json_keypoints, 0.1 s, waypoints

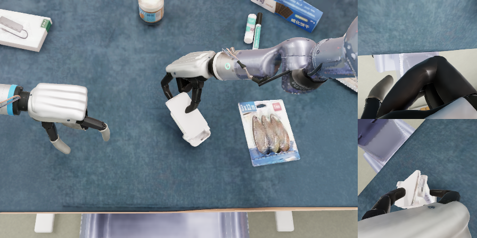R 387 -23 129, -53 16 -83, 65 71 -28, 42, tips 15 93 116, 5 127 142, -6 83 88, -24 75 84, -40 78 72. L 274 171 163, -43 -35 -83, 23 -93 28, 75, tips -17 80 132, -8 141 145, 6 79 94, 21 77 75, 36 81 62. Camera -1 1 870, 43 -3 -90, 2 -100 4
{"right": {"points": [450.9, -41.4, 228.5, 367.0, -44.6, 137.3, 407.2, -0.6, 119.9], "thumb": [15.3, 93.1, 115.9], "index": [5.4, 126.6, 141.8], "middle": [-5.5, 83.4, 88.1], "ring": [-24.3, 75.3, 83.6], "little": [-40.0, 77.6, 71.9]}, "left": {"points": [326.3, 213.7, 262.9, 285.4, 127.2, 176.4, 263.4, 215.7, 150.2], "thumb": [-16.6, 80.2, 131.6], "index": [-8.0, 140.9, 144.5], "middle": [5.7, 78.7, 93.9], "ring": [21.2, 76.7, 75.4], "little": [35.6, 81.0, 61.8]}}

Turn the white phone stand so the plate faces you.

{"right": {"points": [469.9, -51.2, 225.9, 402.5, -27.1, 129.1, 417.7, -15.2, 123.6], "thumb": [15.3, 92.7, 116.5], "index": [5.5, 127.2, 141.8]}, "left": {"points": [326.1, 213.4, 263.8, 286.0, 124.5, 177.8, 262.8, 217.8, 150.3], "thumb": [-16.6, 80.6, 131.3], "index": [-7.9, 140.4, 144.6]}}
